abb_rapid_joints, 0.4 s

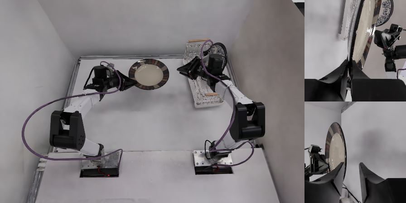R joints 5 90 64 1 -35 52, 426 -142 261, 68 64 -36, 2 -51 -86, 28. L joints -9 85 55 0 42 -68, 367 116 240, 53 -76 -39, 24 -30 92, 6. Camera -164 30 976, 48 -1 -87, -2 -100 0
T_ROB_R: MoveAbsJ [5.2,89.7,63.5,1.2,-35.2,52.0], vmax, fine, tool0;
T_ROB_R: g_MoveTo 27.7;
T_ROB_L: MoveAbsJ [-8.9,85.0,55.0,-0.3,42.0,-68.2], vmax, fine, tool0;
T_ROB_L: g_MoveTo 6.3;

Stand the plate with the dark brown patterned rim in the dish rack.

T_ROB_R: MoveAbsJ [7.3,88.8,57.7,10.0,-38.1,60.1], vmax, fine, tool0;
T_ROB_R: g_MoveTo 28.2;
T_ROB_L: MoveAbsJ [-8.9,85.2,54.6,-0.2,41.4,-68.4], vmax, fine, tool0;
T_ROB_L: g_MoveTo 0.0;
